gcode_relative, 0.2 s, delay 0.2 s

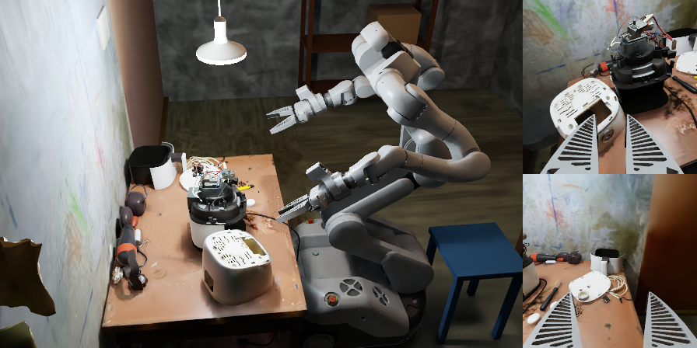R 334 -265 221, 92 -1 -38, -1 -100 1, 119. L 371 317 199, 83 -8 -56, -26 -93 -25, 49. Camera 583 1626 1269, -9 -82 -56, -99 11 0

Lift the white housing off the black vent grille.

T2 G91 G1 X8.6 Y11.0 Z-6.3 A1.6 B6.9 C-7.9 S50.1
